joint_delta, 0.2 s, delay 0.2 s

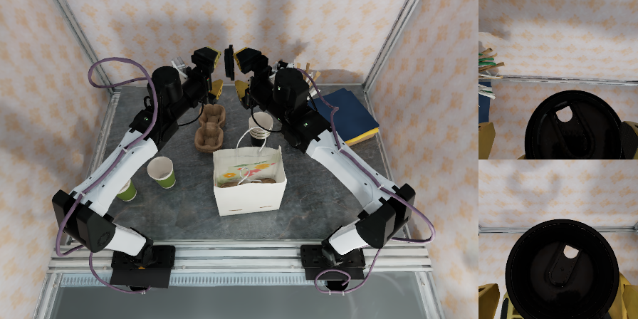R joints 38 84 87 -3 -1 90, 379 -4 449, 77 63 -3, -2 -2 -100, 85. L joints -27 83 83 -2 6 -89, 403 42 436, 80 -59 -5, 5 -2 100, 85. Camera -176 -15 970, 49 1 -87, 0 -100 -1

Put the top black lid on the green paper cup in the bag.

R500500500499496500497 L487508507528497491501
